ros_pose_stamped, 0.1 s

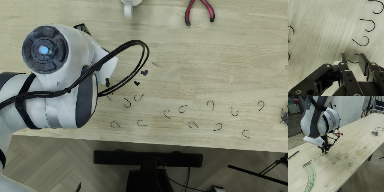R 653 139 22, 0 0 -100, 96 29 0, 28. Camera 645 -10 751, -15 2 -99, 1 -100 -2
pose: {position: {x: 0.6530, y: 0.1391, z: 0.0222}, orientation: {x: 0.595, y: 0.803, z: 0.001, w: 0.001}}
gripper: {position: 0.0279}

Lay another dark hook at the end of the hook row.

pose: {position: {x: 0.6552, y: 0.1441, z: 0.0183}, orientation: {x: 0.656, y: 0.755, z: 0.001, w: -0.002}}
gripper: {position: 0.0003}
